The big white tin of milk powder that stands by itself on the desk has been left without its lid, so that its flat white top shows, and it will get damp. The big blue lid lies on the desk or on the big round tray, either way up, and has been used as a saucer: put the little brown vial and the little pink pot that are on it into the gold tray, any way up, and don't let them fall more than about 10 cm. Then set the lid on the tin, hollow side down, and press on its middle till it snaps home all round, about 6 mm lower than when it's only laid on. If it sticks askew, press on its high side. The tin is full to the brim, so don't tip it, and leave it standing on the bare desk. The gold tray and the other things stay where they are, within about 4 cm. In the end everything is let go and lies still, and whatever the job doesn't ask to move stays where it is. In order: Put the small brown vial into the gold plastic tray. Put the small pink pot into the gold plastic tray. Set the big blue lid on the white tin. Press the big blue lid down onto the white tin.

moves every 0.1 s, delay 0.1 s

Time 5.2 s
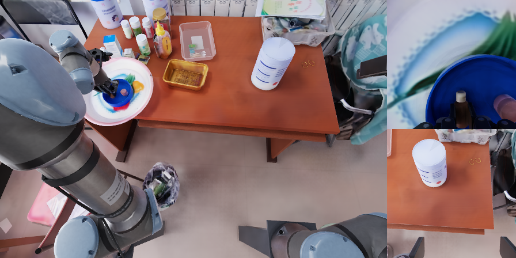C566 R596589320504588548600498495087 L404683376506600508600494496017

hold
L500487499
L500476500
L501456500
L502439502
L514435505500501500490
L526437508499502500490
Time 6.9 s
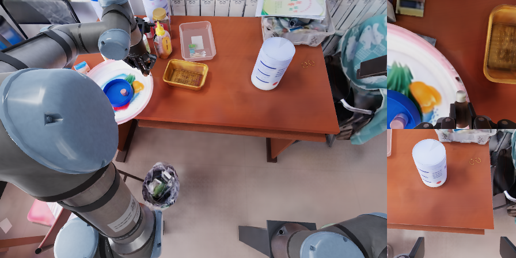C566 R596589320504588548600498495087 L449661388504600503599497486017

L602508527498506503490
L602510527498506502490
L592521524498506502490
L581531521498505502490
L558548516499504501490
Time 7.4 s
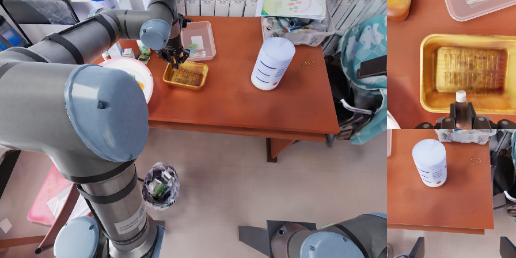C566 R596589320504588548600498495087 L479664396501600501598499480017

L539561511
L523563507
L512561504
L506552501
L502543501
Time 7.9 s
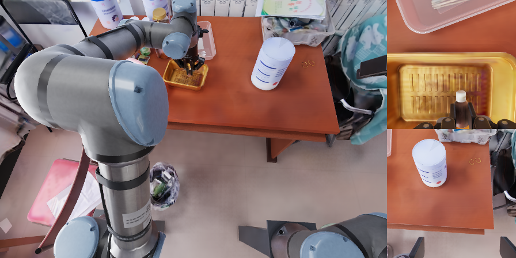C566 R596589320504588548600498495087 L491679399500600500597500477017

L501529500
L500519500
L500511500
L500507500
L500505500
